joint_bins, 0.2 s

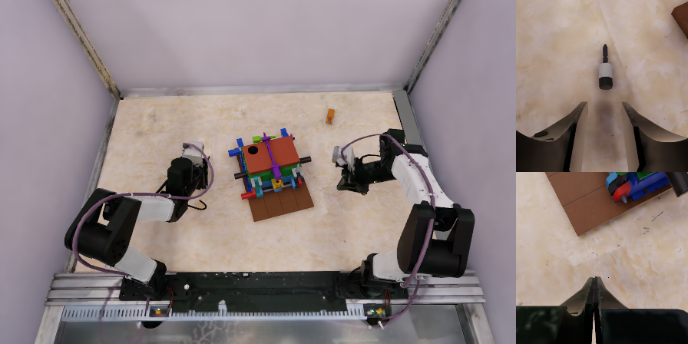R joints -7 81 56 -59 -48 -82, 261 -232 115, 17 74 -65, 97 -22 1, 0. L joints -20 89 25 37 -9 -3, 366 200 43, 88 -15 -45, -18 -98 -2, 33. Camera -159 -17 945, 49 3 -87, 0 -100 -3

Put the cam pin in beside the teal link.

128 128 128 128 128 128 0 128 128 128 128 128 128 97
